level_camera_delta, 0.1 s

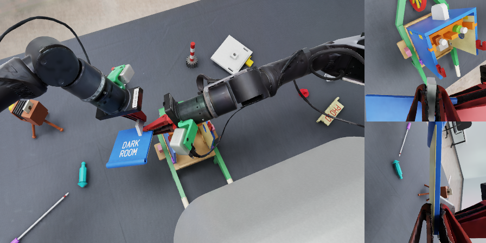R -70 533 221, -89 40 -22, -45 -86 26, 5. L -95 531 242, 46 89 -1, 89 -46 -2, 8. Camera 783, 0 91 41, 100 0 0

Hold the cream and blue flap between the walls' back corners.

R500501499499500500495 L500500500500500500513
